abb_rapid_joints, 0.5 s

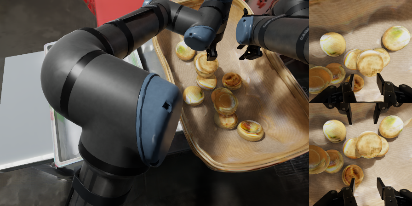R joints -90 -120 -99 -44 104 -90, 645 -368 197, 11 24 -97, 99 0 11, 48. L joints -120 -139 -65 -57 87 -120, 640 -234 202, 12 -12 -99, 99 0 12, 49. Camera 72 -11 894, 45 0 -89, -2 -100 -1
T_ROB_R: MoveAbsJ [-89.9,-120.5,-99.4,-43.8,103.7,-90.3], vmax, fine, tool0;
T_ROB_R: g_MoveTo 47.7;
T_ROB_L: MoveAbsJ [-119.5,-138.7,-65.4,-56.5,87.0,-119.8], vmax, fine, tool0;
T_ROB_L: g_MoveTo 48.7;

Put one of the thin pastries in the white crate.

T_ROB_R: MoveAbsJ [-87.6,-123.0,-101.8,-35.9,102.7,-84.3], vmax, fine, tool0;
T_ROB_R: g_MoveTo 47.9;
T_ROB_L: MoveAbsJ [-118.3,-141.4,-65.5,-53.6,88.4,-114.7], vmax, fine, tool0;
T_ROB_L: g_MoveTo 48.6;
